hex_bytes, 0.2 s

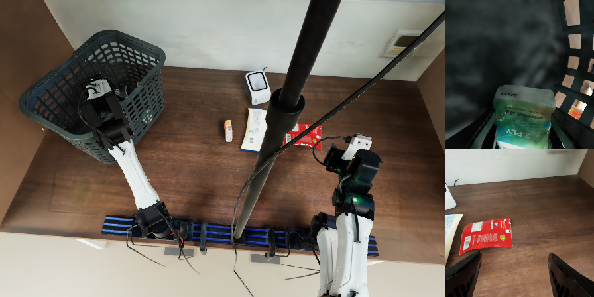R 384 715 408, 27 42 87, 96 0 -29, 64. L -307 859 665, 56 77 31, 69 -64 33, 45. Camera 913, 1 87 50, 100 -1 0

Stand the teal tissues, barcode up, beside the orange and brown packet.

80080080080080080053085081B78F80881A810A41
